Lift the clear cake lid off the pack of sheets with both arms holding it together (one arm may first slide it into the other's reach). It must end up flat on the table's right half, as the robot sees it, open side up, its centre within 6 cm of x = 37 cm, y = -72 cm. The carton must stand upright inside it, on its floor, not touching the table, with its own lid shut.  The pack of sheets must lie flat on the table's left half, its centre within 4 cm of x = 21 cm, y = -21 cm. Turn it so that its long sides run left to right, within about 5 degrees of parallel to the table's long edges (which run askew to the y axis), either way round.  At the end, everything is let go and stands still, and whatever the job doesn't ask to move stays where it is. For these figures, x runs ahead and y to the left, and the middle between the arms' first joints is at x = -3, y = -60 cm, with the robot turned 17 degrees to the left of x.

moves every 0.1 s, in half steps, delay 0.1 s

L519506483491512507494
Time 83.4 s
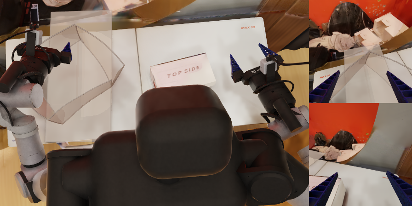C581 R575744334464526590593500537103e618697212 L415745342512558580599503484104e414731230

L538512465484524514494
L544512460481528517490
L545514458481528519493
L544512460481530519491
L544514460481530517494
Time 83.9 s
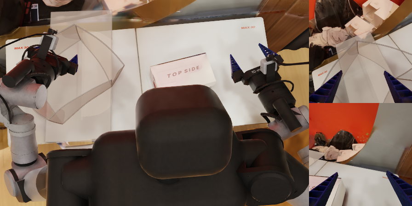C581 R575744334464526590593500537103e618697212 L425749332519574565591512460090e408727232

L544512460481528517491
L545512458479528517493
L544512460481530517490
L544514460481530517493e459454530
L545514458481530517491e456444538
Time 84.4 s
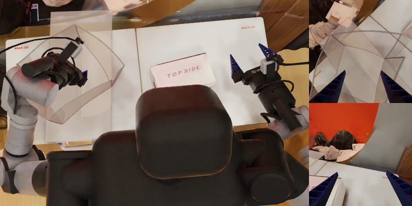C581 R575744334464526590593500537103e618697212 L437753321521587544575514435075e402721240

L543514460481528517493
L540512462481526515490
L533508469486524514493e483460546
L526506476488518510500e478454539
L514504486493510507500
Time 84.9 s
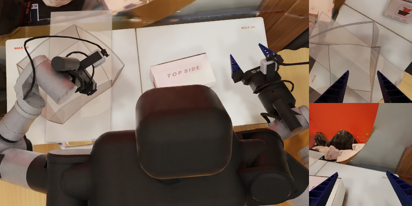C581 R575744334464526590593500537103e618697212 L446756312517595526557512419063e396711250

L514504490495508505494
L512506488495510505494e488468523
L514504488495508505500e485460522
L508502489495506505500
L512502490495508503500
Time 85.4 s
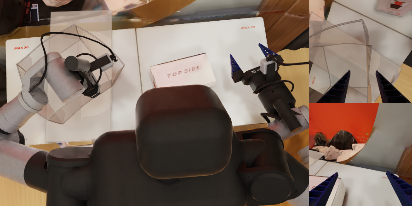C581 R575744334464526590593500537103e618697212 L449757309515597521551511415057e393704256

L507504491495508503500e493470519
L509504491495506503500e491462521
L503502492495504505500
L507502495
hold
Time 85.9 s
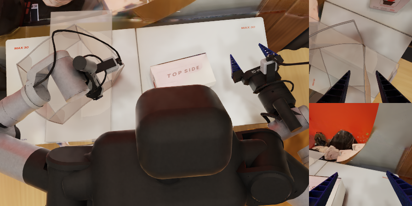C581 R575744334464526590593500537103e618697212 L451758307513598517547509412057e393699260

Le494484501
Le494484501
hold
hold
hold
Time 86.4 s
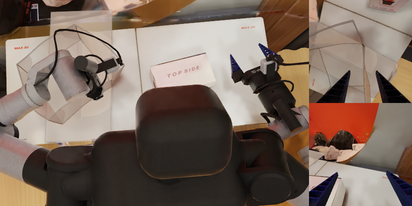C581 R575744334464526590593500537103e618697212 L451758307513598517547509412057e393699260

hold
L502522502500500500488
L503544507500500500488
L508558503498502500481
L509558505498502498486
L508556503498500498481e509518497
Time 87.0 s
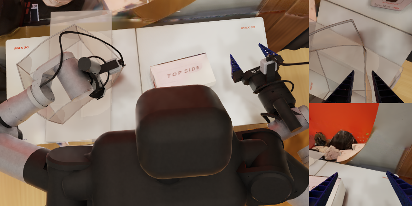C581 R575744334464526590593500537103e618697212 L452768309513598517546509412034e394702259

L505556505500500500487e509518497
L504534501500500500473
L505510497498500500479
L502500500500500500492
hold
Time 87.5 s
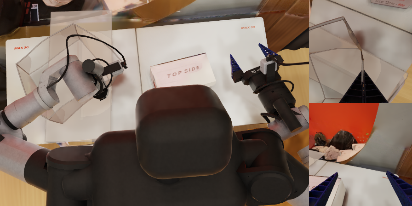C581 R575744334464526590593500537103e618697212 L452775310513598517546509412003e395705259

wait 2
L515500482500514500498
L530500464500528500498
L537500455500534500498
L535502457500534500498
L532502460500532500498
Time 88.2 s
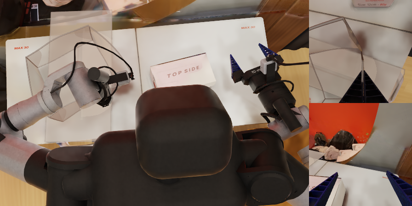C581 R575744334464526590593500537103e618697212 L458775302516598514526510404004e396706259

L528500464498528500498
L525500467498522498498
L515500480498512498498
L512500486500510500498
L515502484500512500498
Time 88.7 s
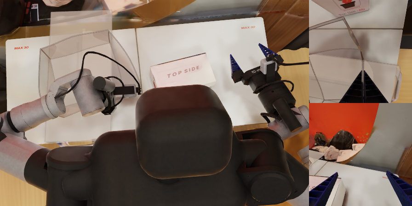C581 R575744334464526590593500537103e618697212 L463775297518598511510510401004e396706259

L517502482498512500498
L513500484498510500498
L513500484498510498498
L512500486498508498498
L510500487500508500498
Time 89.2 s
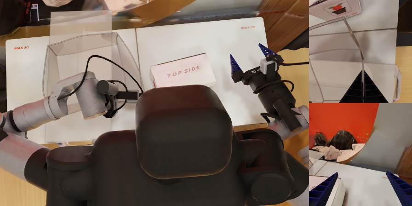C581 R575744334464526590593500537103e618697212 L465775294519598509502509400004e397707260

L510500487500508500498
L507500491498504500528
L503500494500502500528
L502500498500502500519
hold
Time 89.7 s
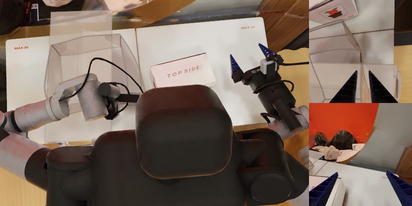C581 R575744334464526590593500537103e617697212 L467775292519598509499509400030e397707260

hold
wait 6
R498504500493506503500 L494470497
R494508499485512508500 L489442494
R490504500484514510500 L486426502
R494500501493508505500 L491454503
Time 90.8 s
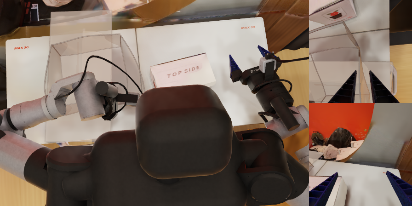C581 R574747334470533589595507530103e616700211 L465766291519598507498508400030e396703262

R492502501489512506500 L499466508502486500500
R492510501480518509500 L502462502496472499500
R488502502484516512500 L509468507498468498500e502476525
R490502502486514510500 L511482510498466498500e504478525
R492504501487514508500 L509492507496466499500
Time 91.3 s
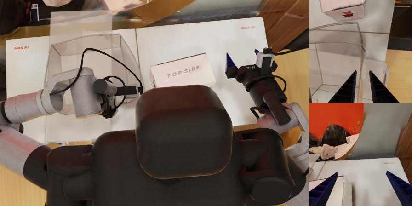C581 R573749333479544587597517515103e611708211 L466759292518598510522506403030e396699266

R490502500487512508500 L511496510494466499500
R490504500487512508500 L513498510494466499495
R490504500487512508500 L511500510496464499495e511486524
R490504500487512508500 L513500510496464499500e506478525
R490504500487512506500 L509500509494464499500
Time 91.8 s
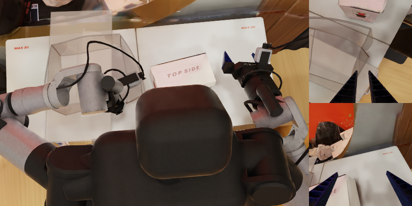C581 R572751333486554583597525500103e608715217 L469758294515598510553501415026e400699272

R490504502489512506500 L513500510494464497500
R490504500489512508500 L511500510496464499500
R493506503487510508500 L513498510496464499500e511482524
R496502501491504505500 L507498505498480500500e501468518
R493498503 L497500506
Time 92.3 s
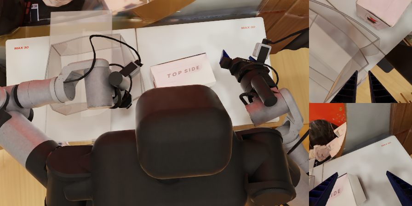C581 R570753333489562578594531489103e607720224 L472758296513599510575497434026e403697276

R500498500
R502500500
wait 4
R497504504493506503500 L506500503496484497500
R495508505489512506500 L509500505495468495500
R489506508487512508494 L513500508495464495500
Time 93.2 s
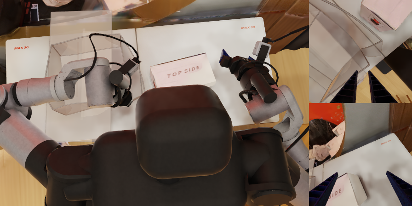C581 R570754334491565575593532483103e607722228 L472758297514599510583494444026e403695277

R491508507487512506494 L513500506494464497500e506490511
R491506509487512506494 L513500506495464495494e504484513
R493508509485512508500 L509500509497464495494
R491506509487512508495 L509500507494464497495
R491508509487512508500 L513500506495464495500
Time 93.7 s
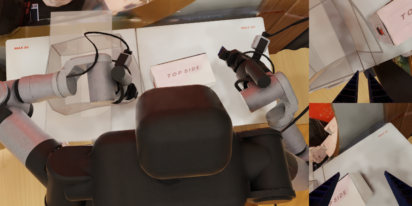C581 R569756335495574567588535467094e604726241 L475758299513599510597489476019e404695279

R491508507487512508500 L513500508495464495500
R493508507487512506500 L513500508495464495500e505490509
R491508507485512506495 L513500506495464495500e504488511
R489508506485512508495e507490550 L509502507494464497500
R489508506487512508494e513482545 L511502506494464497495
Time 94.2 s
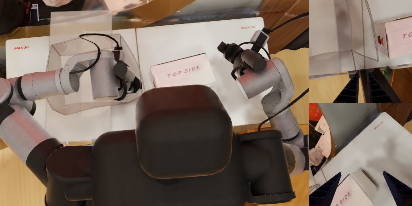C581 R567758337497583556580536452088e602728252 L478759301514598510598485512019e406695281

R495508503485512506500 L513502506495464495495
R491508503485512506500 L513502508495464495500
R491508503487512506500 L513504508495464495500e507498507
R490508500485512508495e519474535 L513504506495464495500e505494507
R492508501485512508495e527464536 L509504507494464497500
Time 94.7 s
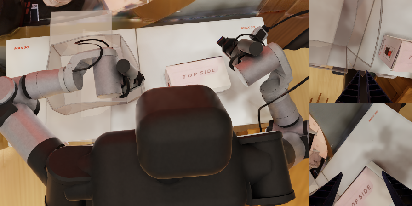C581 R565761337497589545571533438083e602725262 L481759303514598510587482546014e408697282

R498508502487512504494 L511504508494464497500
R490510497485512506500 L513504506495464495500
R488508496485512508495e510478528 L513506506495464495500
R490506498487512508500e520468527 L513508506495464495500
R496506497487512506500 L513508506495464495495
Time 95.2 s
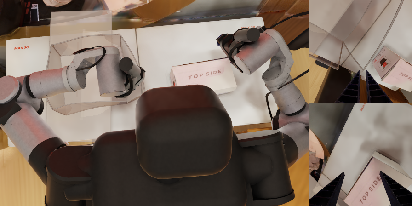C581 R563762336496594533561528426074e605719269 L484761305515598511565482574014e410699283

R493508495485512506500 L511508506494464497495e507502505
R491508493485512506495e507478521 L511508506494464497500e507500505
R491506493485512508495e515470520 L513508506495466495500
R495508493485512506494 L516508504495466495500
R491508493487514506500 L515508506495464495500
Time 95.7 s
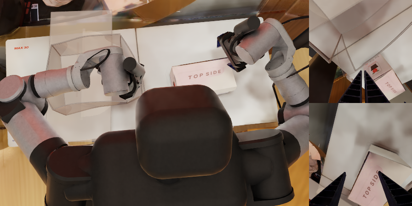C581 R562764335493598521550521416068e607714274 L487763307514598511536484592008e412701283

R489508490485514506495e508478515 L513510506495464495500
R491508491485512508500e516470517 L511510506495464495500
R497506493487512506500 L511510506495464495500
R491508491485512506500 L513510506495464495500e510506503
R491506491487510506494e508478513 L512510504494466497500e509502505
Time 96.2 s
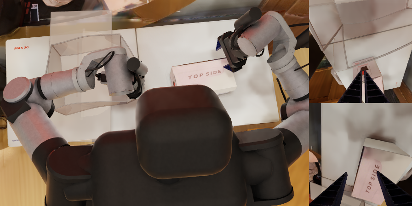C581 R559766332488599508538512409064e608711277 L490765309515598511501488599008e415705283

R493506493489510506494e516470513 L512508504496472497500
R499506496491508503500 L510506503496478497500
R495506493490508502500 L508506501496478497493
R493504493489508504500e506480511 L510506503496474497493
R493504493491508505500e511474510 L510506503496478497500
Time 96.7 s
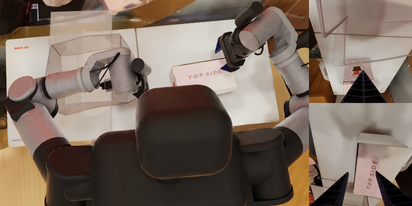C581 R557767330483599500530505405058e609708280 L492767310514598512476492597000e417706284

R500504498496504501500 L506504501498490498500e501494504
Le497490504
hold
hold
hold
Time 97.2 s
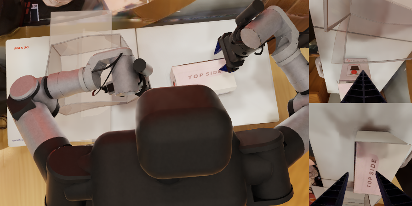C581 R557768330483598498528503404058e612704279 L493768311514598512471492596000e420707285

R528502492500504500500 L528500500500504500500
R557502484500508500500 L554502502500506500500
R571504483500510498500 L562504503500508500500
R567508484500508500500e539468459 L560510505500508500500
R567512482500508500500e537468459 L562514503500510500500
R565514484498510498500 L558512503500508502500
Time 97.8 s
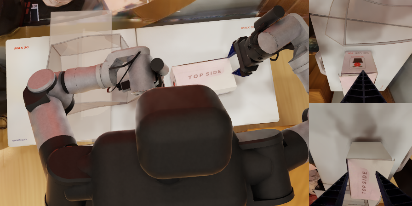C581 R573769326483598500522504402058e618701271 L508769311516598511479493597000e430709289

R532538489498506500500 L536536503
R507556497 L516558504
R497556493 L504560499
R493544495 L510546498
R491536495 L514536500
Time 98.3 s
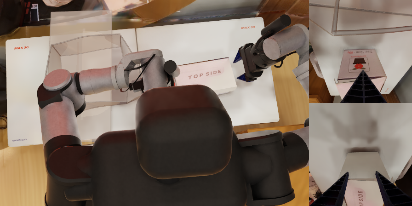C581 R576780324483598500519503402058e619703267 L514780312515598511480492598000e437712289

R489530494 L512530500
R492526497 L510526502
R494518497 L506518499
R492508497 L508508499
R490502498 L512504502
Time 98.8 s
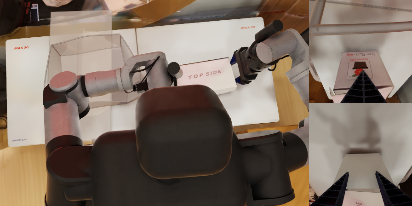C581 R574785324483598499519503402058e617706267 L516785312515598511480492598000e440715288

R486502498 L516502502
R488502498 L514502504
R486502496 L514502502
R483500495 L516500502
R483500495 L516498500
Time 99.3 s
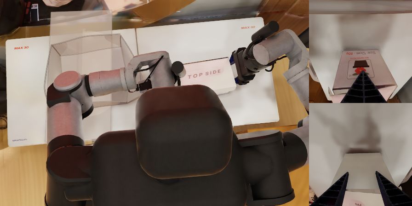C581 R573786323484599500519503402058e617707268 L518786313513599510479492598000e442715288

R484500498 L516496498
R484500498 L516496498
R484498498 L516496498
R484498498 L516496498
R484500498 L516496498
R484500498 L517494496
R484498498 L517494496
R484498498 L517494496
R480500497 L518494499
R478500497 L520494499
R478476497 L521472497501502494500
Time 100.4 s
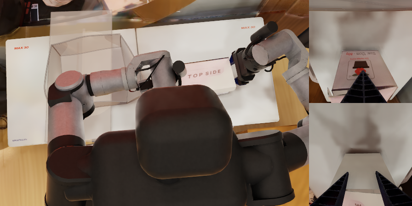C581 R573786323485599500519503402058e617705268 L518786314512599510479492598000e443714289

R478454497 L521450497501504494500
R480416501 L522410501501502494500
R480390501 L522384501501502494500
R479380503503498505500 L522374503503502492500
R479382503503498505500 L522376501503502492500
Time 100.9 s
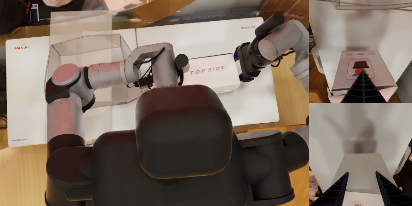C581 R573765322486599499518502402058e620697270 L517766313512599509479493598000e443706294

R471382502501498506500 L514376502503502492500
R463384503501498506500 L506376503501502492500e493420531
R433402504503498507500e496440542 L473396504501504492500e458422522
R406420504503498505500e483446556 L446414506505504493500
R401456499 L443450501503504492500
